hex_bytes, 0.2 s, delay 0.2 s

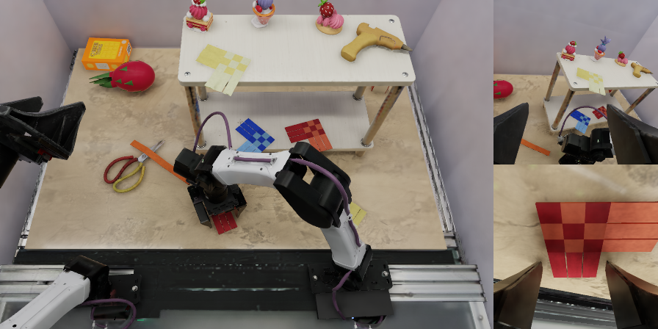R -54 941 330, -2 100 3, 92 0 40, 72. L -274 435 320, 31 -9 95, 88 -34 -32, 86. Camera 956, 1 89 46, 100 -1 0

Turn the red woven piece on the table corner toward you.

8048028058047FA809709800800800800800800000
